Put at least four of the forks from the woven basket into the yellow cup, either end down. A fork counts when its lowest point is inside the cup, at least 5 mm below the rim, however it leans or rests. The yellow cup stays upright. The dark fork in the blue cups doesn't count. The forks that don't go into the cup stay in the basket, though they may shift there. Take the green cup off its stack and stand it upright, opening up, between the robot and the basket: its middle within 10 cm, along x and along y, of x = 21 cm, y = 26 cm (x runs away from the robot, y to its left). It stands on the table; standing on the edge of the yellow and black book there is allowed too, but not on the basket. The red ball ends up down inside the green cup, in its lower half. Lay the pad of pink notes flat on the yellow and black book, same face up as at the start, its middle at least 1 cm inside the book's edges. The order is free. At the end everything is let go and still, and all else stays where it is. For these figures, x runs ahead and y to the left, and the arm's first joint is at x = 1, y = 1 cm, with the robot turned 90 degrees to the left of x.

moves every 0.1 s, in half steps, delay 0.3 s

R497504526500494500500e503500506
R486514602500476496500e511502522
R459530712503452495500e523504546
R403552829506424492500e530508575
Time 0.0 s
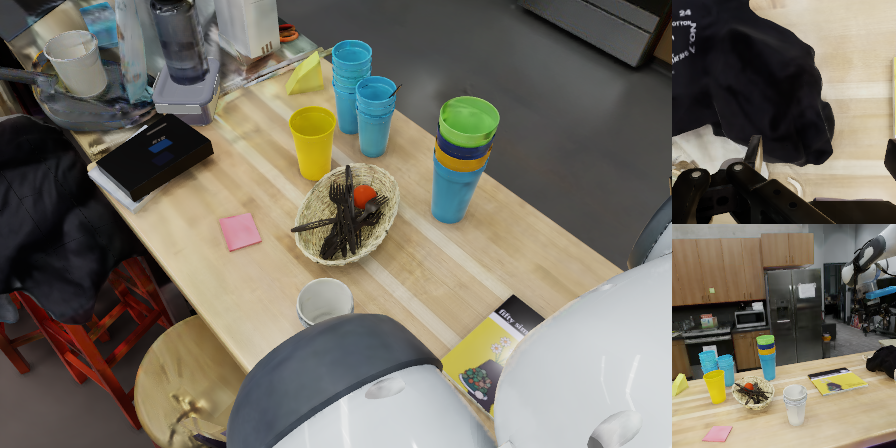C552 R603650291490595471441518579088e505568257

R410546769505440496500e527508564
R344562813508428498500e525514584
R390542704507452499500e518510560
R299556765514432503500e510516578
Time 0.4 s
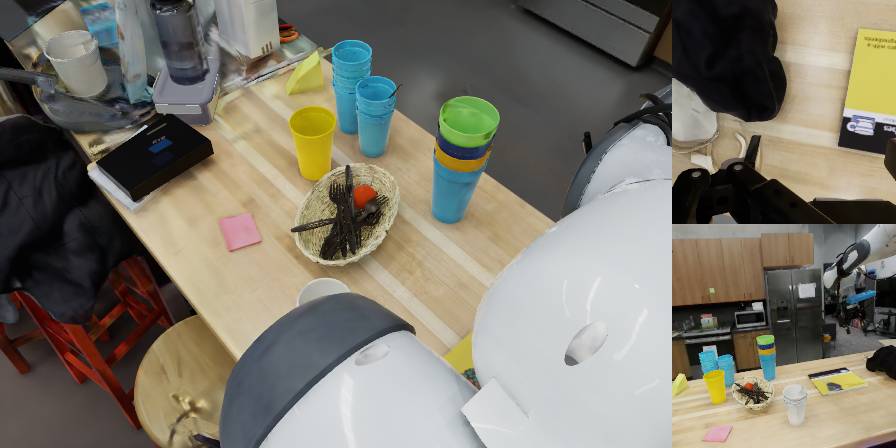C552 R596654321501596472424519562088e506569262

R348540686512452504500e506514556
R228556736515430510500e496520575
R297540663511452508500e497516557
R186552684517434516500e484522573
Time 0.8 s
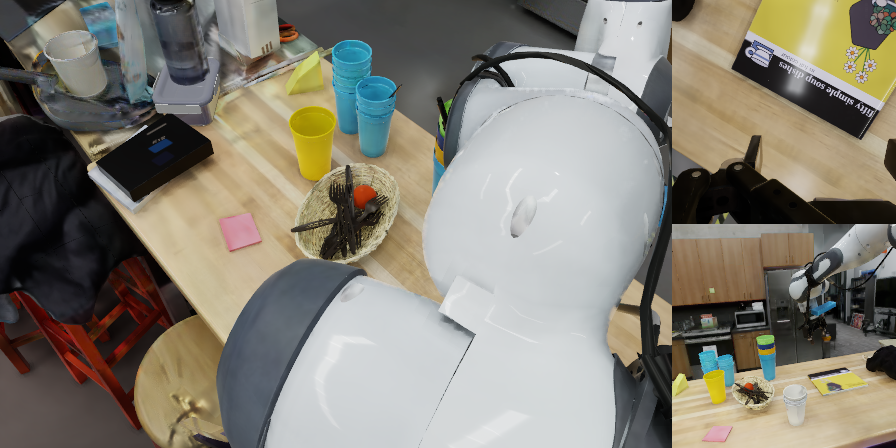C552 R572662360511597477408519534088e507570273

R273536623511454513500e488518552
R182542620515440519500e475522564
R278528576509460516500e484518546
R216530564509452521500e475520550
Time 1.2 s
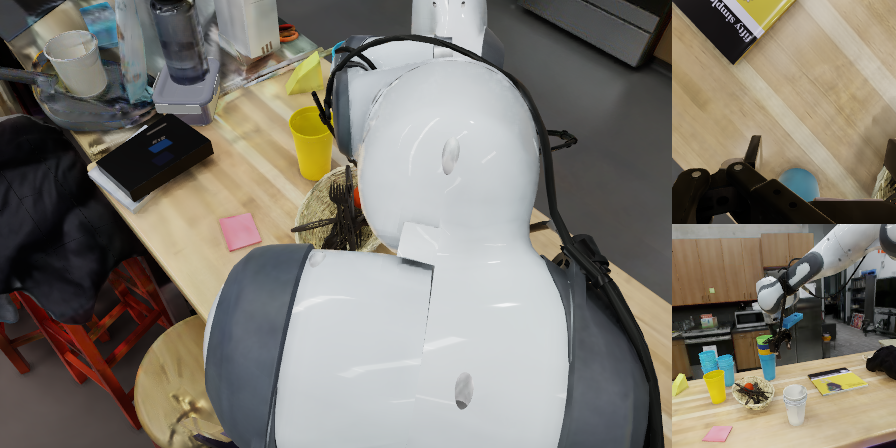C552 R532670388513598488401513503088e506573281

R213524541508454523500e472522548
R284516527508466518500e480516537
R340510512506476514500e483512527
R427504509502490508500e494508515
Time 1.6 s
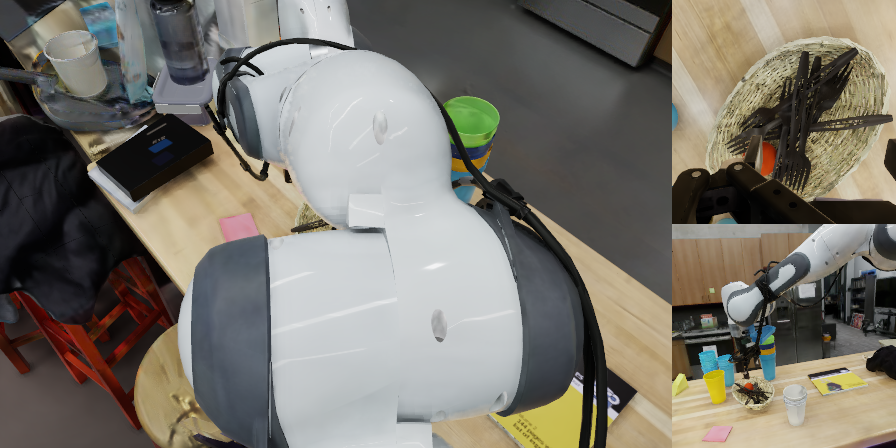C552 R490675400507600496403506477088e502575288

R474500511502498505500
R494500511
R497500510
R497500505
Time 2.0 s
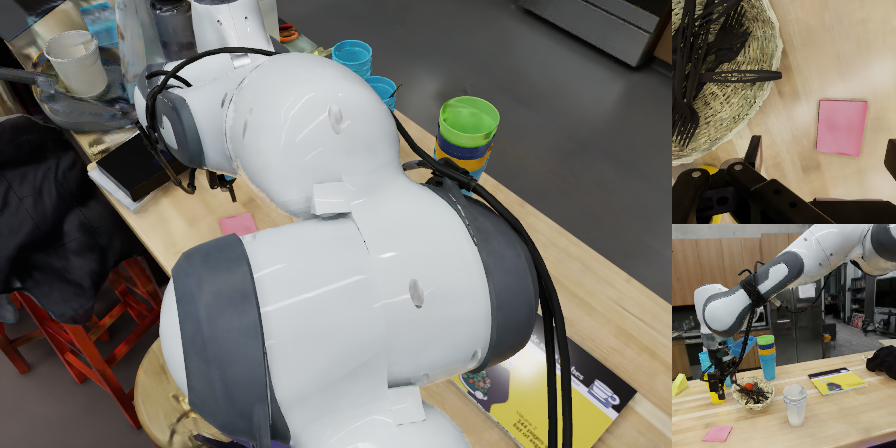C552 R465677402502600499407502463088e499577292

R497498505
R498498504
hold
hold
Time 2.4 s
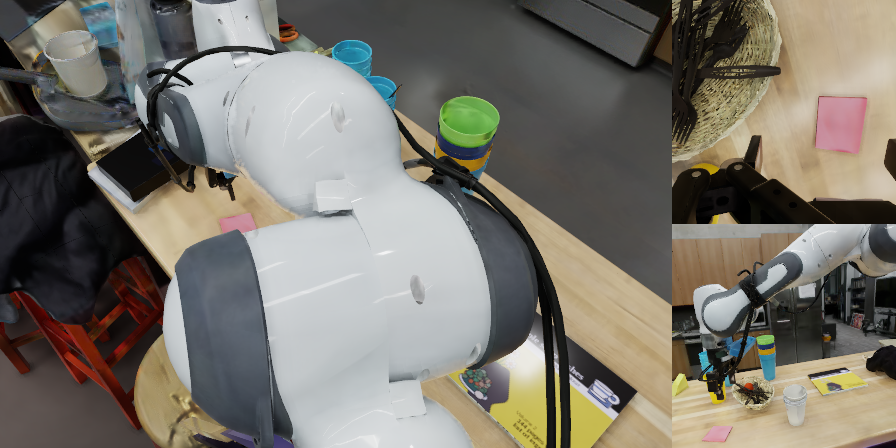C552 R464677402501600500407501463088e499577293

hold
hold
hold
hold
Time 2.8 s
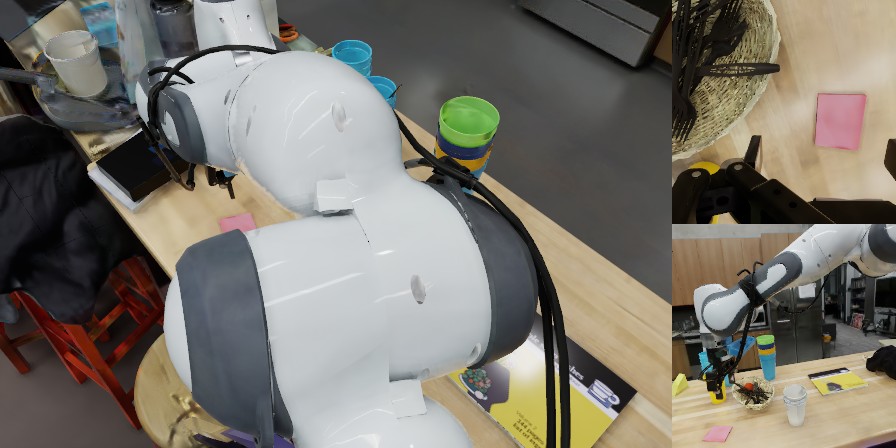C552 R464676403500600500407500464088e499577293

R484524505500498500489
R465546511500498500489
R451564515500498500491
R450570516
R458564519
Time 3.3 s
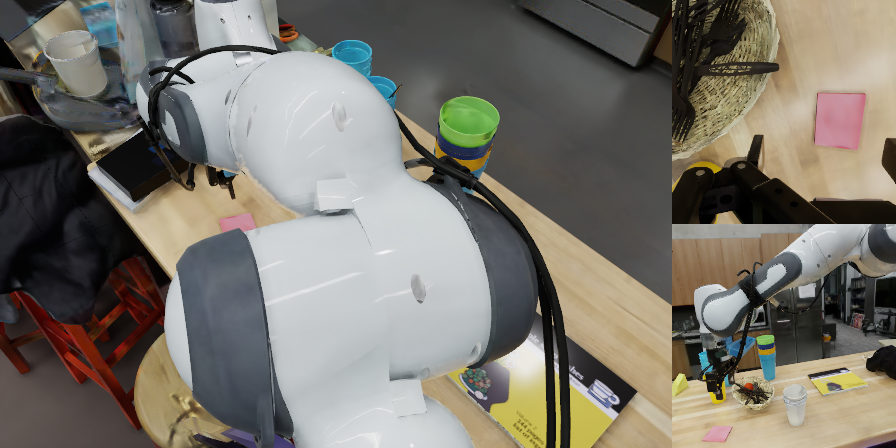C552 R463677403500600500407500464081e499578294

R469550520
R482532517501502494500
R486522518501502494500
R490518515504502493500
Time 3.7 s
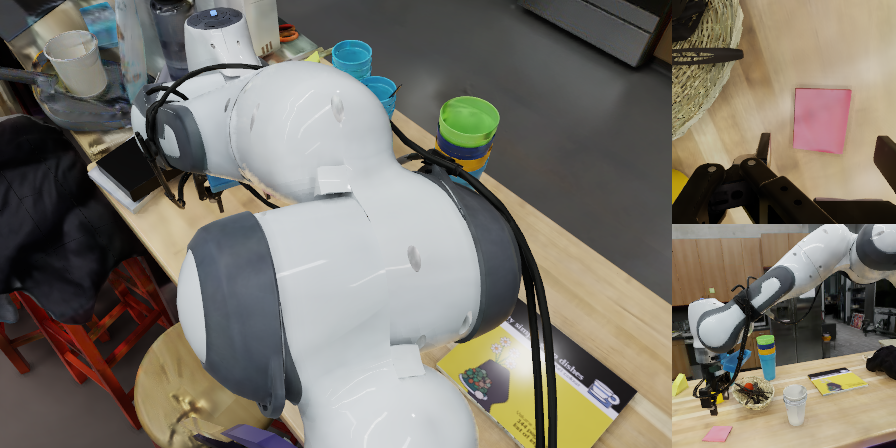C552 R456687404497600499407497462077e499581299

R491518516504502493500
R491518513504502493500
R492518511504502493500
R492518511502502492500
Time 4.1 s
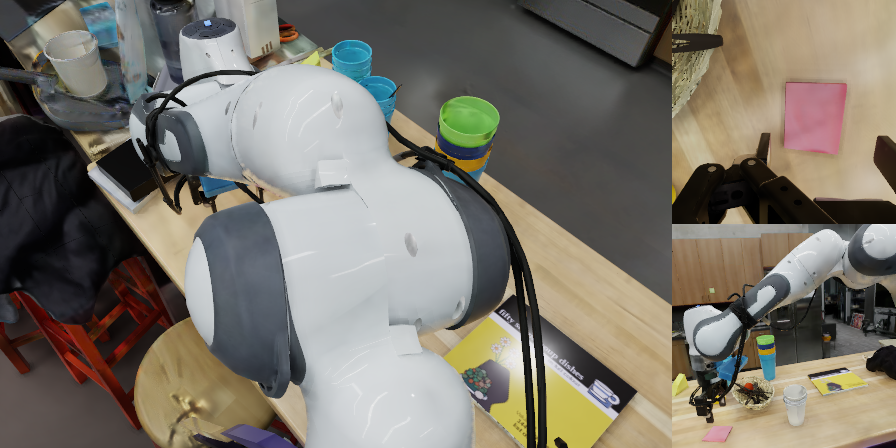C552 R453691405497600498407496462077e499583303

R493518512502502492500
R496514512504502493500
R499510511504500493500
R502506508504500493500
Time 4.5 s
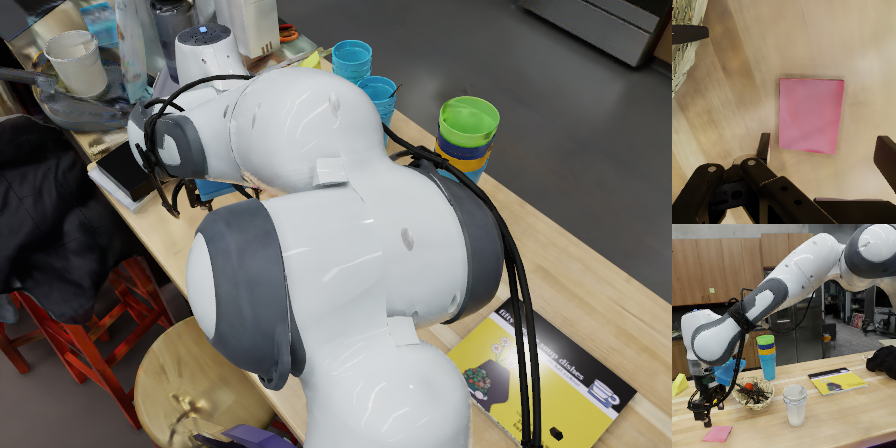C552 R451693406497600498407496463077e499585305

R503502506504502493500
R503500506504502493500
R503500506502502492500
R503500504501500494500
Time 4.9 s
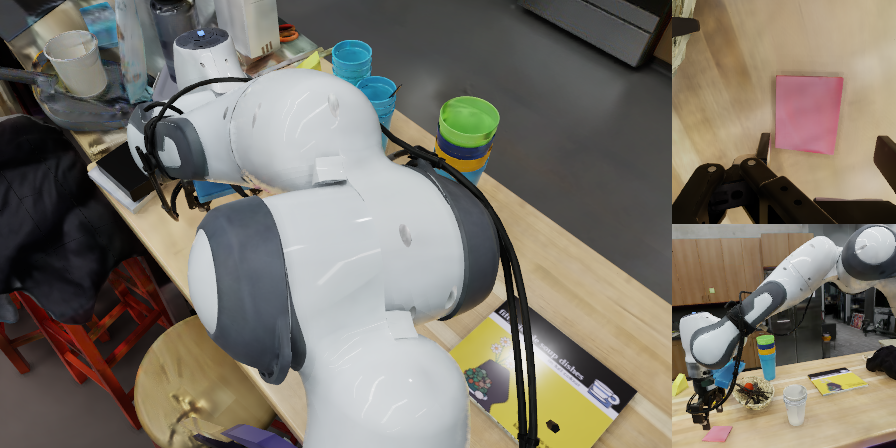C552 R450695407497600498407496463077e498586306

hold
hold
R504502500
R504500497
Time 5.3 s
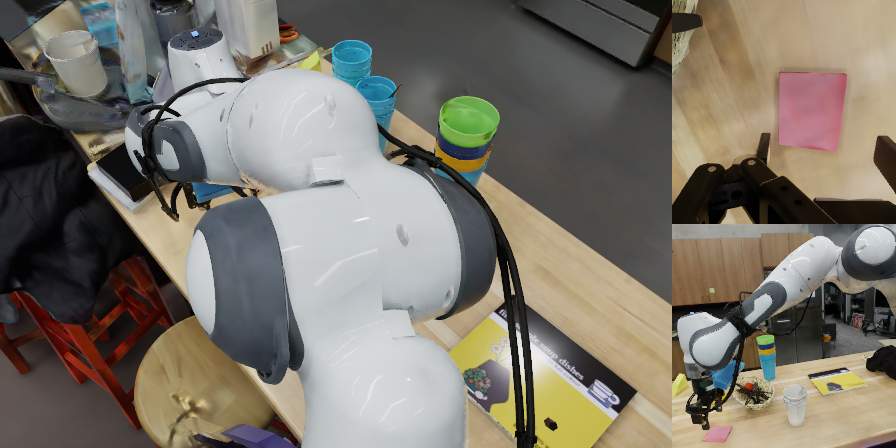C552 R450695407499600500407499463077e498586306

hold
hold
hold
hold
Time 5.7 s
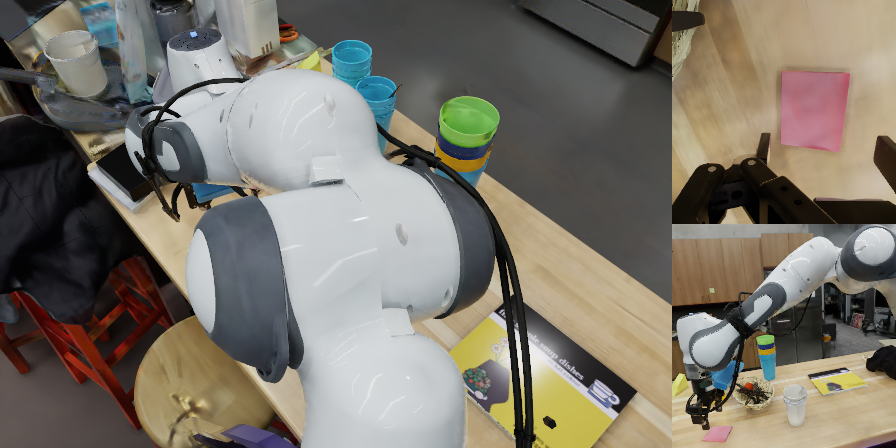C552 R450695408500600500407500463077e498586307

hold
hold
R501518498
R501538498
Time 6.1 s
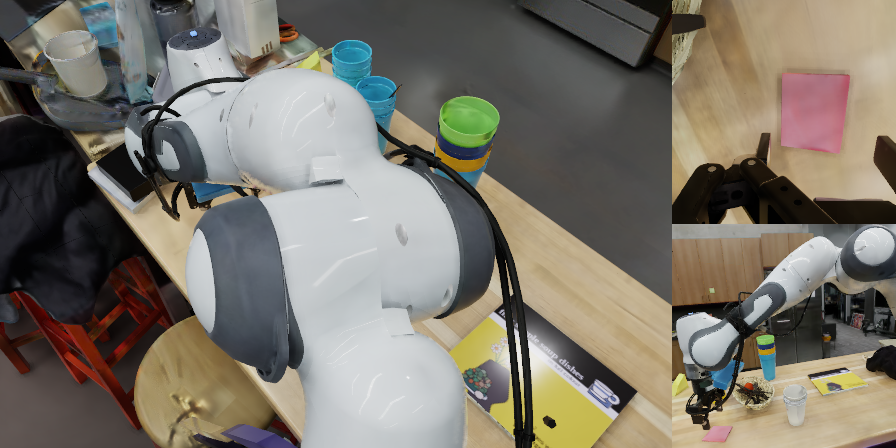C552 R451695407500600499407500463077e498586307

R502554496
R501564498
R498564499
R497558501
R497550501
R499542502
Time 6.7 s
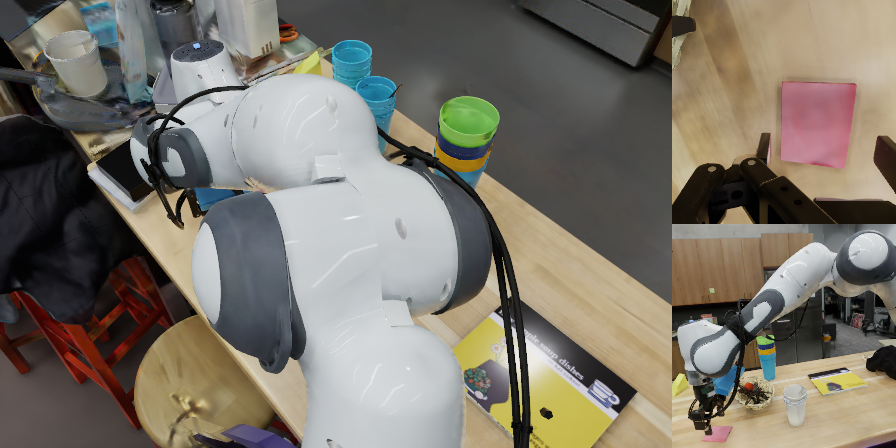C552 R451701407501600497407500462077e498588309

R499528502506500501500
R500516500506500501500
R500508500
hold
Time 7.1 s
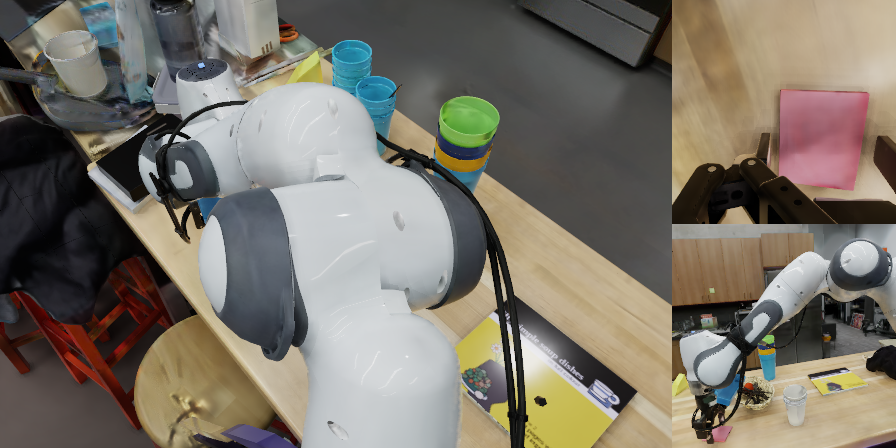C552 R451708407500600497407499462077e498591312

R501504498504502500464
R501504498504502500464
R502504496504502502467
R500508491502500501477
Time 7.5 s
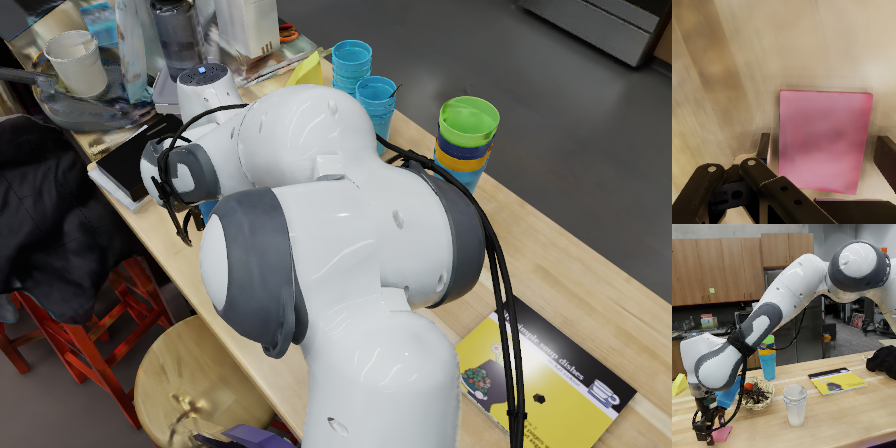C552 R450709407500600498407500462075e498592313

R505512491500500500485
R505512491498500499485
R505512491497500501486
R506512489
